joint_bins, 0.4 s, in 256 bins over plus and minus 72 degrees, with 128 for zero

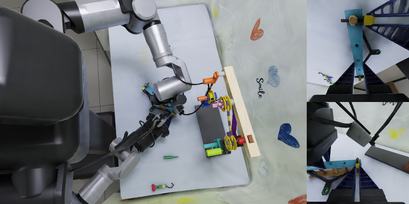R joints 2 -23 41 -107 14 16 -67, 357 10 81, 76 56 -33, 60 -80 1, 10. L joints -79 36 -84 -90 80 83 68, 308 107 74, -12 15 -98, -79 -61 0, 26. Camera 254 -169 970, 3 27 -96, 99 -12 0

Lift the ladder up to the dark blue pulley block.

129 128 128 128 128 128 128 54 128 128 128 128 128 128 128 29
